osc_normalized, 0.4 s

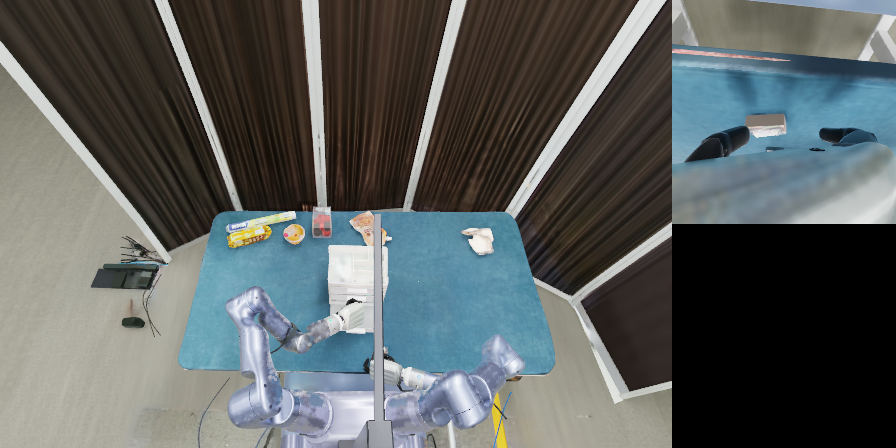R 202 -91 38, 57 6 -82, -11 99 0, 62, tips -5 86 126, -14 136 140, -22 85 85, -38 77 76, -54 79 68. L 352 26 94, 43 28 -86, 22 -95 -20, 35, tips -6 91 116, 8 122 141, 19 82 84, 31 76 70, 49 80 63. Camera -117 45 1411, 54 1 -84, 0 -100 -1

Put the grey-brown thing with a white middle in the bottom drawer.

[0.186, -0.110, -0.099, 0.001, 0.003, 0.002, -0.32, 0.000, 0.000, 0.000, 0.000, 0.000, 0.000, 0.000, 0.000, 0.000, 0.000, 0.000, 0.000, 0.000, 0.000, 0.000, -0.034, 0.175, -0.007, -0.016, 0.001, 0.002, 0.15, 0.001, -0.004, 0.007, -0.001, 0.009, 0.002, 0.000, 0.000, 0.000, 0.000, 0.000, 0.000, 0.000, 0.000, 0.000]
